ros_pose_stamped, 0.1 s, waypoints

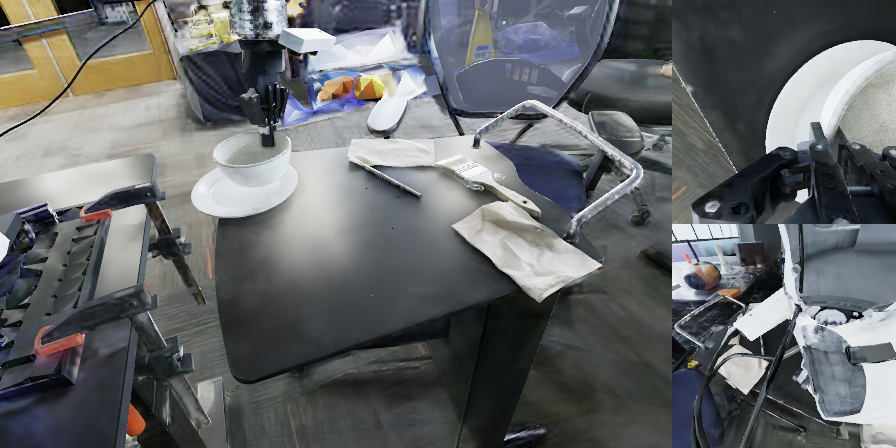R 395 249 73, -14 -18 -97, -60 -77 23, 8. Camera 334 -423 388, 19 76 -62, 95 -30 -9
pose: {position: {x: 0.3947, y: 0.2492, z: 0.0726}, orientation: {x: 0.940, y: -0.322, z: -0.035, w: 0.108}}
gripper: {position: 0.0081}

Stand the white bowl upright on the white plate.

pose: {position: {x: 0.3863, y: 0.2572, z: 0.0579}, orientation: {x: 0.930, y: -0.352, z: -0.039, w: 0.098}}
gripper: {position: 0.0000}
